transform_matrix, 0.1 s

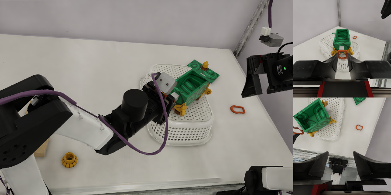R 219 -300 267, 56 11 -82, 18 -98 0, 90. L 250 -59 185, 65 -76 1, -76 -65 0, 34. Camera -249 190 731, 66 -24 -71, -15 -97 19
right matrix: 0.806 0.182 0.563 0.219 0.149 -0.983 0.106 -0.300 0.573 -0.001 -0.820 0.267; gripper: 0.090
left matrix: -0.004 -0.763 0.646 0.250 0.007 -0.646 -0.763 -0.059 1.000 0.001 0.008 0.185; gripper: 0.034

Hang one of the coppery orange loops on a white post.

right matrix: 0.806 0.182 0.563 0.219 0.149 -0.983 0.106 -0.300 0.573 -0.001 -0.820 0.266; gripper: 0.091
left matrix: 0.002 -0.769 0.639 0.250 -0.002 -0.639 -0.769 -0.060 1.000 0.000 -0.003 0.182; gripper: 0.000
